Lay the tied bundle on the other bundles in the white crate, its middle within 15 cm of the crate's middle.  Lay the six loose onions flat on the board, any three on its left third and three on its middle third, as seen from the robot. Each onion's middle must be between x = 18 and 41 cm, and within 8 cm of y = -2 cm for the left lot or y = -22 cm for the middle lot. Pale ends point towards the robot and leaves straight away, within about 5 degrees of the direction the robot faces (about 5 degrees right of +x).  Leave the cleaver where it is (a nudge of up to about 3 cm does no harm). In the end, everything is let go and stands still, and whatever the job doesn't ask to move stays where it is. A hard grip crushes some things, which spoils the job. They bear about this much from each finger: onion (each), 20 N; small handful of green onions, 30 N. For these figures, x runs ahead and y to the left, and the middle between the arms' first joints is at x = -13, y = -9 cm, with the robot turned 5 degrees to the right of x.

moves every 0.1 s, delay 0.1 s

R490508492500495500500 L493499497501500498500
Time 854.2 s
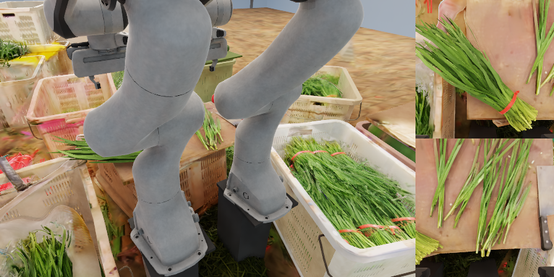C534 R495578476501600501587499549079e551493376 L427575440499600501586500552079e487492340

R480516485500489500500 L486498494502500496500
R475520482500488500500 L482497493503499495500
R476519484500489500500 L484498494503499495500
R477517484500488501500 L485498495503500495500
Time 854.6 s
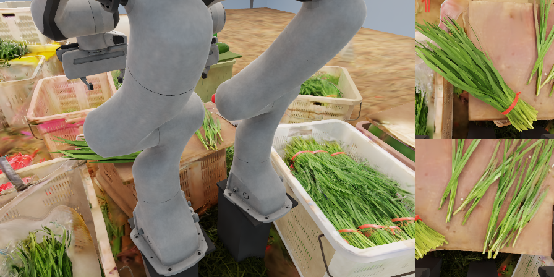C534 R487584471501600501579498561079e552492378 L422575438504600504585495552079e486492340

R476518483500488501500 L484498494503500495500
R477519483500489501500 L483497493502500495500
R477519484499488500500 L484497494502500495500
R477518484499488500500 L484497494503499495500
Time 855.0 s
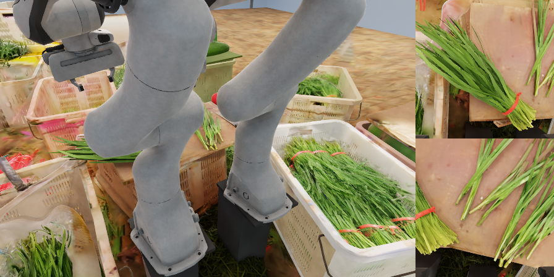C534 R478591463501600501567499574079e551490383 L416574435510599508584487552079e483491340

R476517484500489500500 L484498494503499496500
R476518483500488501500 L485498493503500495500
R477518483500488501500 L485497494502500495500
R477519483500489500500 L483497494503500495500
